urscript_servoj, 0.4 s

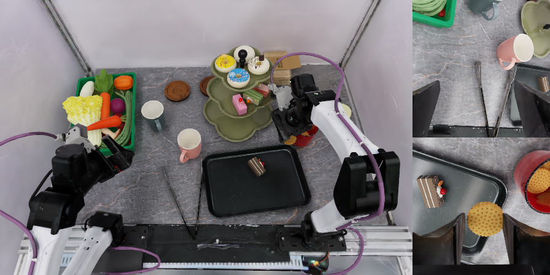R joints 8 88 69 -51 -6 -19, 310 -250 133, 32 17 -93, 48 -88 0, 46. L joints -9 26 47 -55 -3 -34, 176 267 230, 83 -8 -55, 22 -87 45, 92. Camera -167 -26 940, 50 5 -86, 2 -100 -5
servoj([0.1339, 1.5352, 1.2086, -0.8933, -0.1110, -0.3374]) # right
rq_move(128) # right
servoj([-0.1493, 0.4458, 0.8119, -0.9541, -0.0477, -0.5944]) # left
rq_move(2) # left

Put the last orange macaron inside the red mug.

servoj([-0.0134, 1.6693, 1.3917, -0.9722, -0.1620, -0.4525]) # right
rq_move(174) # right
